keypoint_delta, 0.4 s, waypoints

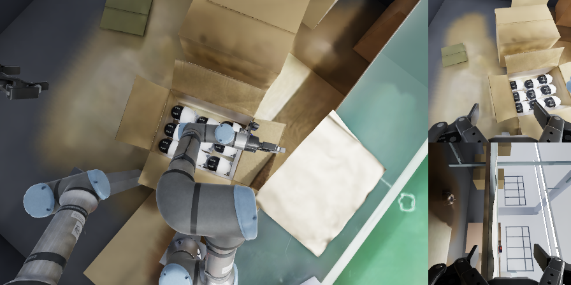R 302 913 35, 97 0 -24, 0 -100 0, 87. L -475 522 213, 23 89 40, 88 -1 -48, 88. Camera 952, 0 100 8, 100 0 0

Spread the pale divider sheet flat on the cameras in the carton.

R500506501500500503500500505
